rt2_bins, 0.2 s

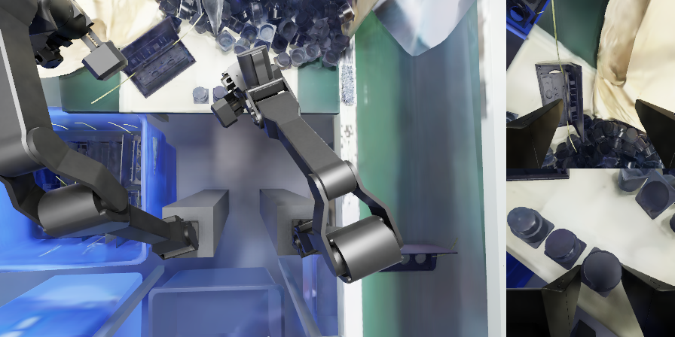R 378 13 36, 43 31 -84, 58 -82 -1, 37. L 438 302 190, 30 21 -93, 75 56 36, 75. Camera 163 6 643, 2 -4 -100, -1 -100 4

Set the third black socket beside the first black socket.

0 128 127 124 128 128 128 157 128 128 128 128 128 128 31
